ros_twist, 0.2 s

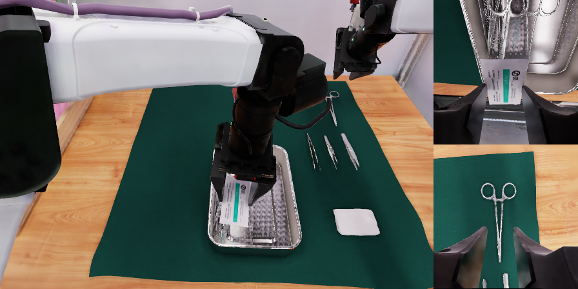R 575 -314 108, 70 -7 -71, -10 -99 0, 35. L 211 -32 98, 11 10 -99, -8 -99 -11, 45. Camera -69 -10 494, 71 2 -70, 2 -100 -1

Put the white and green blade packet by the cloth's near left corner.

right_twist: {linear: {x: 0.000, y: 0.000, z: 0.000}, angular: {x: 0.00, y: 0.00, z: 0.00}}
right_gripper: {position: 0.034}
left_twist: {linear: {x: 0.001, y: -0.002, z: -0.001}, angular: {x: 0.00, y: 0.00, z: 0.00}}
left_gripper: {position: 0.035}
